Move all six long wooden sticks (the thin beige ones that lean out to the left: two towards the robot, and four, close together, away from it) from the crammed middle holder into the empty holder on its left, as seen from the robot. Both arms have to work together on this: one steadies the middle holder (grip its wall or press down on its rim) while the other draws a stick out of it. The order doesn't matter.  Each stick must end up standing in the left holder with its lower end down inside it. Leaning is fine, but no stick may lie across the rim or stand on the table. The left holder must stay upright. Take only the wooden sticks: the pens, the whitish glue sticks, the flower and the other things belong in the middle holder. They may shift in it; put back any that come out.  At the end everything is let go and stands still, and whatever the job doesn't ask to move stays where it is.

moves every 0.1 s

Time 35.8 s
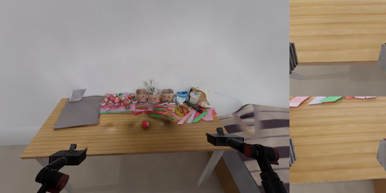C537 R601675381501566575600501497070e603638254 L401687365498566575600502501071e398641237 E500537

R481499491498500511460 L521488494503506499500 B500500502
R458495484497500523460 L542478487507513498500
R453494481497500526460 L547477484507514498500
R451494480496500526460 L547478483507514498500
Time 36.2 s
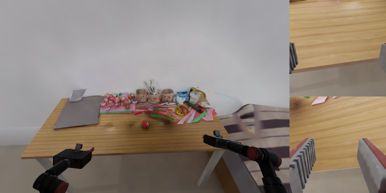C537 R589674375485567573597526496036e601639251 L415678362510560580599499488071e397640232 E500537

R452494480496500526464 L548477483507514498500
R452494481497499526476 L548476483507514498500
R452493481497500526488 L548476484508514498500
R453493480496500526500 L547477484507514498500
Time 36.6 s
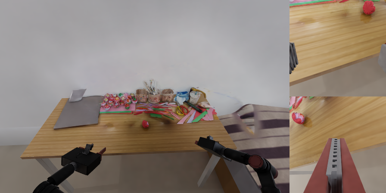C537 R568672365458559568577564492000e594640244 L438665355532547582594497466071e394640226 E500537

R453493480496500526500 L548476483507514498500
R453492481497500527500 L548476483508514498500
R453492481497500527500 L548477484508514498500
R453492480496500526500 L548477484508514498500
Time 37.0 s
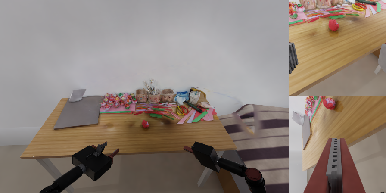C537 R550671355438543565546588486000e586640236 L460654348550536579585498447071e391639226 E500537

R453491480497500526500 L527488490504508500500
R454491481497500527500 L505499497
R472493490498500516500 L500503498
R490494499500500504500 L500504498
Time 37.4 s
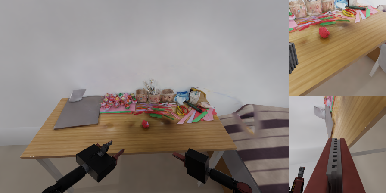C537 R536670348428528563520596481000e578639231 L464651347554534577582499443071e391640228 E500537

R496496502 L500503498
R496496502
R496495502
R496495502
R498497501
R499499501
B505499501
B510498501
B515497501
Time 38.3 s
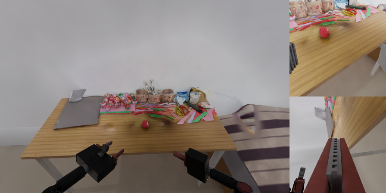C537 R536670348428527564520596481000e578639231 L464651347554534577582499443071e391640228 E500537

B518496501
B518496501
B518495501
B518495501
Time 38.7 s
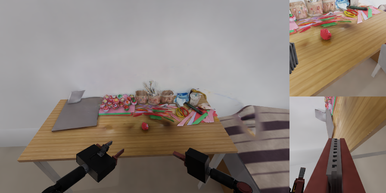C537 R534669351428527564520596481000e575638234 L462650350554534577582499443071e388639231 E500537

B518495501
B518496501
B518496501
B518496501
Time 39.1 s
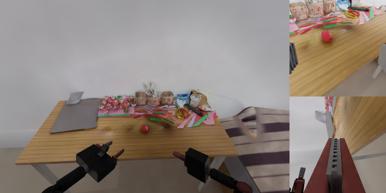C537 R535669349428527564520596481000e576638232 L464651348554534577582499443071e389639229 E500537

B518496501
B518495501
B518495501
B518495501
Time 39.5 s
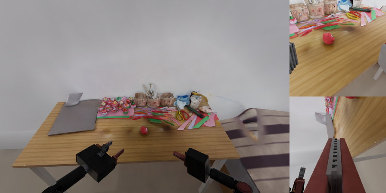C537 R539672349428527564520596481000e581642232 L468654348554534577582499443071e394643228 E500537

B518496501
B518496501
B518496501
B518496501
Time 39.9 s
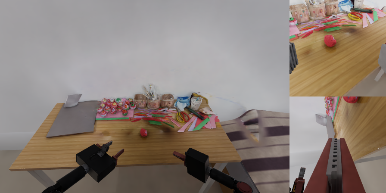C537 R537666351429527565520596481000e577635233 L465648350555534577581499442071e390636232 E500537

B518495502
B518495502
B518495501
B518496501
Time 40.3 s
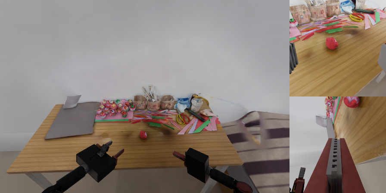C538 R539673345429527565520596481000e580642227 L468655344555534576581499442071e393643226 E500537

B518496501
B518496501
B518496501
B518495501
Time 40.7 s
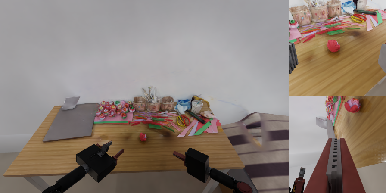C537 R535669348428527564520596481000e576638231 L463651347554534577582499443071e389639228 E500537

B518495501
B518495501
B518496502
B518496501
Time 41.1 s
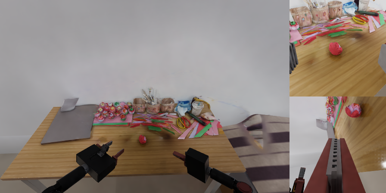C539 R540671351427527563520596482000e583640235 L468653348553534578583499444071e396641228 E500537

B518496501
B518495501
B518495501
B518495502
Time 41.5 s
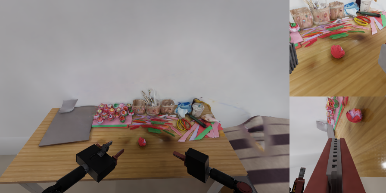C538 R533669347428527564520596482000e575638231 L461651346554534577582499443071e388639226 E500537

B518496502
B518496501
B518496501
B518496501
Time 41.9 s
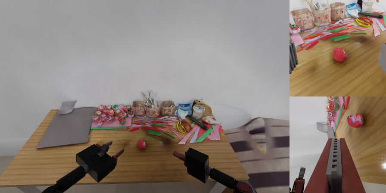C538 R537670349428527564520596481000e579639232 L465651348554534577582499443071e392640228 E500537

B518495501
B518495501
B518495502
B518496502
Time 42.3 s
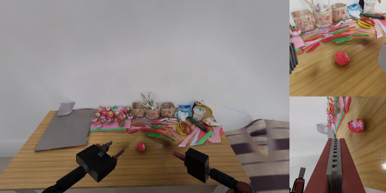C537 R534671350428527564520596481000e576640233 L463652349554534577582499443071e389641229 E500537

B518496501
B518496501
B518496501
B518495501
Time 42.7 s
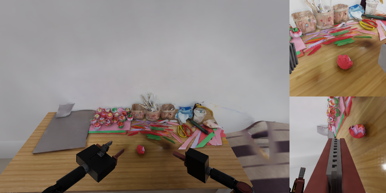C538 R537675346428527564520596482000e579644229 L466656345554534577582499443071e392645225 E500537

B518495501
B518495501
B518496502
B518496502
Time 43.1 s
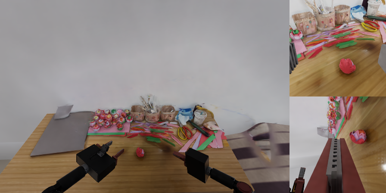C537 R534668349428527564520596481000e575637232 L463650348554534577582499443071e388638229 E500537

B518496501
B518496501
B518495501
B518495501
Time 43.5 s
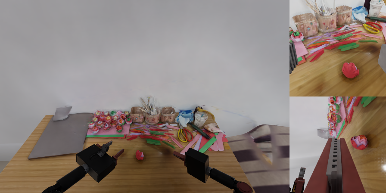C538 R533675345428527564520596481000e575644228 L462657344554534577582499443071e388645224 E500537

B518495502
B518496502
B518496501
B518496501
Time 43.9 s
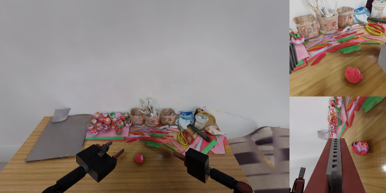C538 R537672345428527564520596481000e579641228 L465654344554534577582499443071e392642224 E500537

B518496501
B518495501
B518495501
B518495501
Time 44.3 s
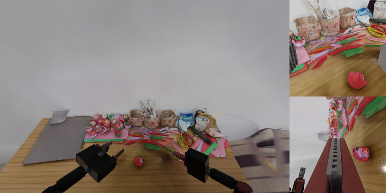C538 R535669347429527565520596481000e576638230 L464651347555534577581499442071e389639228 E500537

B519496502
B519496502
B518496501
B518495501
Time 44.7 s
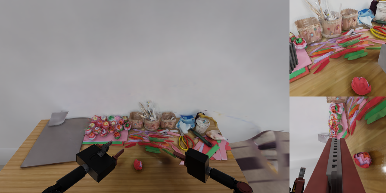C538 R535667348427527563520596482000e577636232 L463649347553534578583499444071e390637226 E500537

B518495501
B518495501
B518496501
B518496501
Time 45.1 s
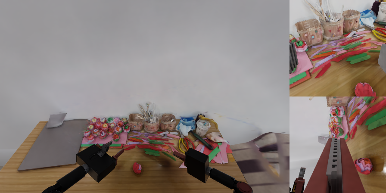C538 R539667348428527564520596482000e581636231 L467648347554534577582499443071e394637227 E500537

B518496501
B518496502
B518495502
B518495501
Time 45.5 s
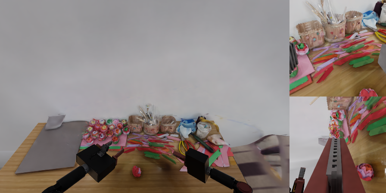C537 R536669348428527564520596481000e577638231 L464650347554534577582499443071e390639228 E500537

B518495501
B518496501
B518496501
B518496501
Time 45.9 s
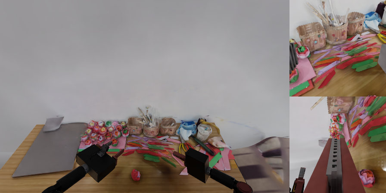C538 R536670347427527563520596482000e579640230 L465652345553534578583499444071e392641224 E500537

B518496501
B518495502
B518495502
B518495502
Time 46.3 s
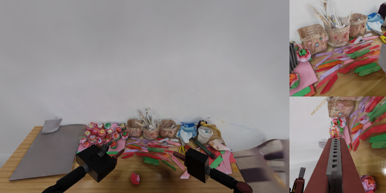C537 R537668351428527563520596482000e580638234 L466650349553534578583499444071e393639229 E500537

B518496501
B518496501
B518496501
B518495501
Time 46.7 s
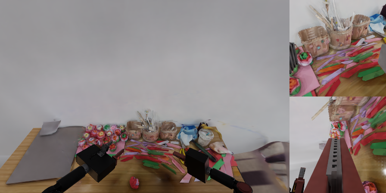C538 R536669348429527565520596481000e577639231 L465651348555534577582499442071e390640229 E500537

B518495501
B518495501
B518496501
B518496501
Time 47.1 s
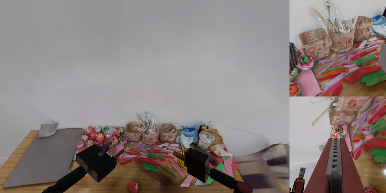C538 R535669347428527563520596482000e577638230 L463651345554534577582499443071e390639225 E500537

B518496502
B518496501
B518495501
B518495501
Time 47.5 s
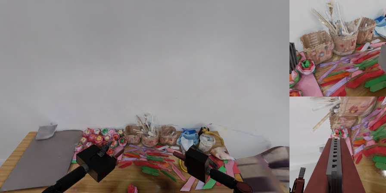C537 R537669350428527564520596482000e579638233 L465650349554534577582499443071e392639229 E500537

B518495501
B518496502
B518496502
B518496501
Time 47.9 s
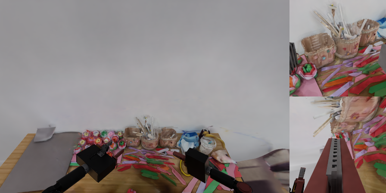C538 R536670349428527564520596481000e577639232 L464651348554534577582499442071e390640229 E500537

B518496501
B518495501
B518495501
B518495501
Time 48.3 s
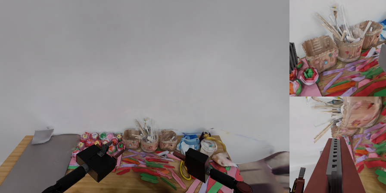C538 R537671348428527564520596481000e578640231 L465652347554534577582499443071e391641227 E500537

B518496501
B518496501
B518496502
B518495502
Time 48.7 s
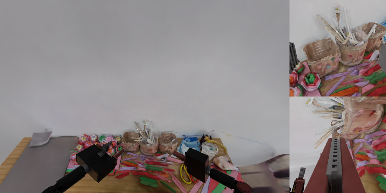C537 R535673349428527563520596482000e578642232 L464655347553534577582499443071e391643227 E500537

B518495501
B518495501
B513497501
B509498501
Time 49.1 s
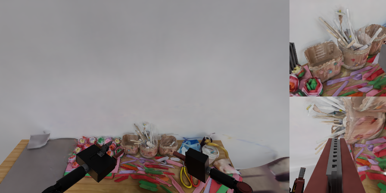C537 R538667350428527564520596481000e579636233 L466648349554534577582499443071e392637229 E500537

hold
hold
hold
hold
hold
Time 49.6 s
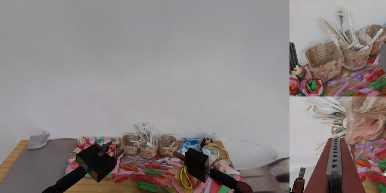C537 R538667350428527564520596481000e579636234 L466648349554534577582499443071e393637230 E500537

R489502509 L508510510499499493460
R478504518500498500500 L516520519499498487460
R474503521 L518522521499498486460
R474503521500498500500 L518520521499498486472
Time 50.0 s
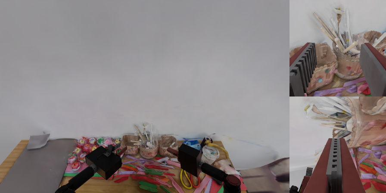C537 R529668358427527563520596482000e576635241 L473658356557526578582485445032e398638233 E500537

R474503521 L518520522499498486484
R475503521501498500500 L518522521499498486494
R474504521 L510511512500499492500
R475503521500498501500 L502503503
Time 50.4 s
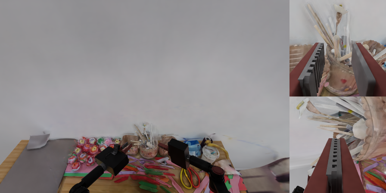C537 R520670366426527561521596483000e573634251 L478664362559518579580472447023e402639240 E500537

R485501512
R497499504
hold
hold
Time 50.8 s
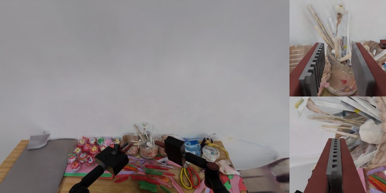C537 R515670369424526560520597484000e572633256 L478664362559517579580472447023e403639241 E500537

hold
R498508501 L504500506
R498515501 L508501512500499500500
R498516501 L510501515
R498516501 L511501515500499500500
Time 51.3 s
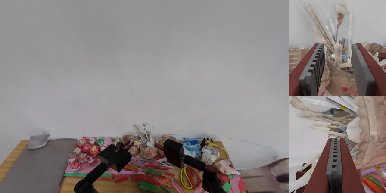C537 R514676368424526559521596484000e572632257 L482665367558518579580471448023e406638244 E500537

R500511501 L506500509
R501507500 L501499502
R501506500
R501506500
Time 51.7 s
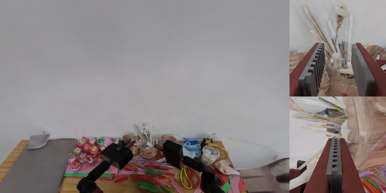C537 R514678369424525560519597484000e573632259 L483665369558518580580471448023e408638246 E500537

R501504500
hold
hold
hold
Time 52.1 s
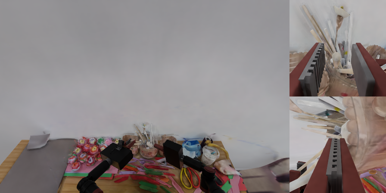C537 R514678370424525560519597484000e573632260 L483665369558518580580471448023e408638246 E500537

L500500500500500500477
L500500500500500500477
L500500500500500500487
hold
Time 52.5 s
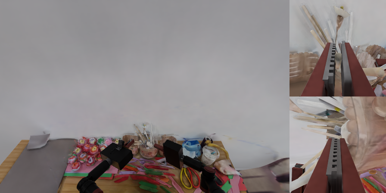C537 R514678370424525560519597484000e573632260 L483665369558518580580472448005e408638246 E500537

hold
hold
L495493496
L490486492
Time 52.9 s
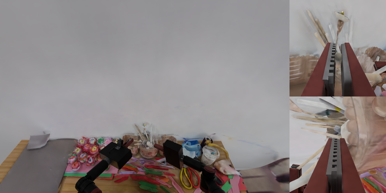C537 R514678370424525560519597484000e573632260 L481662368558517580580472448005e407638244 E500537

L485479489
L482475486
L480475484
L479474483
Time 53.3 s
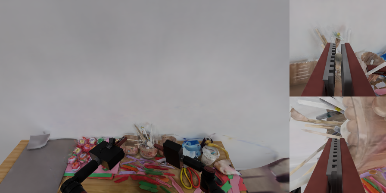C537 R514678370424525560519597484000e573631260 L474652363558517580580472448005e400638238 E500537

L479473483
L479472484
L478473491497501501496
L476473497495502501496
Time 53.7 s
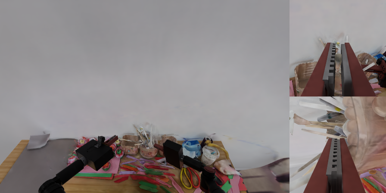C537 R514678370424525560519597484000e573632260 L464639356559520579580470448005e388635237 E500537

L477481518489504502496
L480491537483506504496
L480490543483507504496
L479490543483507504496
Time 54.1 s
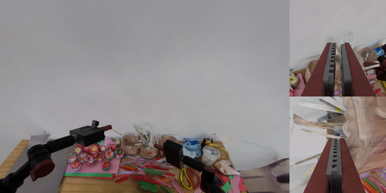C537 R514678370424525560519597484000e573632260 L455635370564540565576460449005e370625262 E500537

L487492526491504503496
L496494508
hold
hold
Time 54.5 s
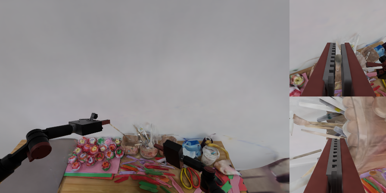C537 R514678370424525560519597484000e573631260 L453632375565544562576459450005e365616273 E500537

hold
L502515508495502501496
L505529515490504501496
L506531517490504501496
L506530518490503502496
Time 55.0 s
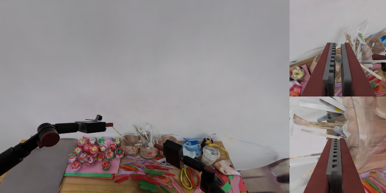C537 R514678370424525560519597484000e573632260 L455645380567553552574454452005e367612281 E500537

L507528516491503501496
L507528515492503501496
L504525508495501501496
L504518502
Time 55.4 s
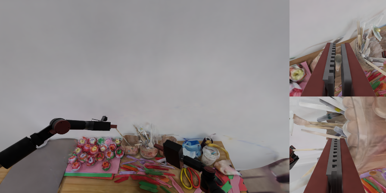C537 R514678370424525560519597484000e573632260 L457656385567559545574451453005e373610289 E500537

L502509500
L500502500
hold
hold
hold
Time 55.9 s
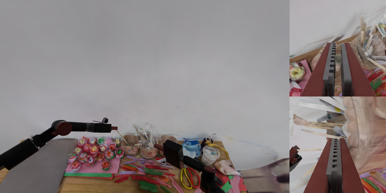C537 R514678370424525560519597484000e573632260 L458658385567559544574451453005e374611289 E500537

L500500500499501500516
L500500500499501500516
L500500500500500500510
hold
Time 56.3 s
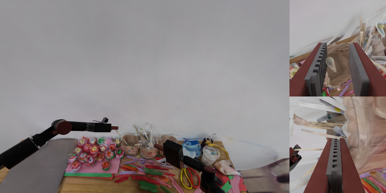C537 R514678370424525560519597484000e573632260 L458658385568559544573451453019e374610289 E500537

hold
hold
L492490497
L484481494
